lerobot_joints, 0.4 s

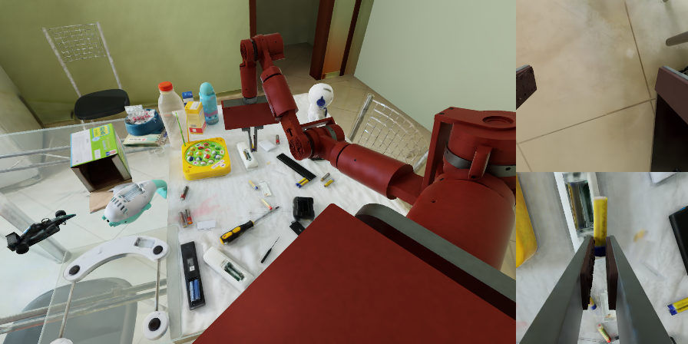R joints 164 -75 -81 -51 -7 126 14, 555 -475 74, -1 -2 -100, -58 -82 3, 8. L joints -55 -82 105 -80 12 32 -26, 196 435 -409, 25 0 -97, 0 -100 0, 94. Torso joints 562. Base. Head -46 45. Camera 95 -42 585, 51 -50 -70, -71 -71 -1
{"right_j1.pos": 163.6, "right_j2.pos": -74.5, "right_j3.pos": -81.0, "right_j4.pos": -51.2, "right_j5.pos": -7.3, "right_j6.pos": 125.5, "right_j7.pos": 13.7, "right_grip.pos": 9, "left_j1.pos": -55.4, "left_j2.pos": -82.5, "left_j3.pos": 105.1, "left_j4.pos": -79.8, "left_j5.pos": 12.4, "left_j6.pos": 31.5, "left_j7.pos": -26.0, "left_grip.pos": 100, "t1.pos": 561.9, "forward.pos": 0.0, "left.pos": 0.0, "turn_left.pos": 0.0, "pan.pos": -45.9, "tilt.pos": 44.6}

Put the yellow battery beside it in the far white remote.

{"right_j1.pos": 164.8, "right_j2.pos": -75.5, "right_j3.pos": -79.2, "right_j4.pos": -48.4, "right_j5.pos": -10.2, "right_j6.pos": 123.5, "right_j7.pos": 9.6, "right_grip.pos": 0, "left_j1.pos": -55.4, "left_j2.pos": -82.5, "left_j3.pos": 105.1, "left_j4.pos": -79.8, "left_j5.pos": 12.4, "left_j6.pos": 31.5, "left_j7.pos": -26.0, "left_grip.pos": 100, "t1.pos": 561.9, "forward.pos": -0.1, "left.pos": 0.0, "turn_left.pos": 0.0, "pan.pos": -45.8, "tilt.pos": 44.6}
